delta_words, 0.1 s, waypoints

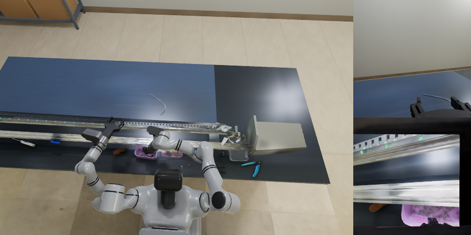R -184 1251 410, -37 92 9, 92 38 -7, 2. L -345 1056 540, 28 27 92, 96 -2 -29, 66. Camera 1325, 0 88 47, 100 0 0

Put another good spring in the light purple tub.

R left 1 down 2 near 1 tipaway 0 close 2
